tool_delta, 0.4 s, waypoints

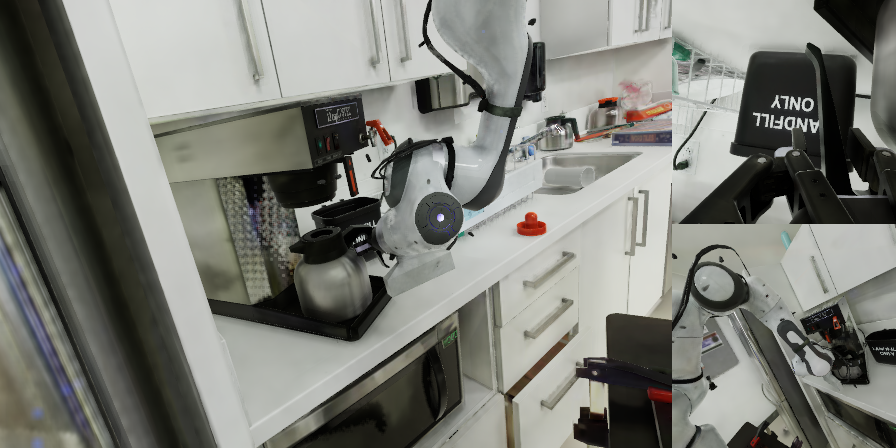R 34 293 768, -23 40 88, -95 12 -30, 33. Camera 418, -5 29 96, 98 18 0

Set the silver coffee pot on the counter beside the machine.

R502502508500502497501
